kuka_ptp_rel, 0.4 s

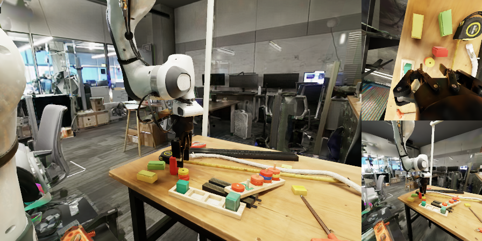R joints 19 16 0 -137 -2 152 81, 471 162 62, -2 -1 -100, 87 50 -2, 53. Camera 68 -311 343, 63 75 -21, 76 -65 -2

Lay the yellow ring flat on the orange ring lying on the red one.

PTP_REL {A1 0.13, A2 -3.71, A3 -0.03, A4 0.34, A5 0.13, A6 -3.97, A7 -0.05}
GRIP(52.9)
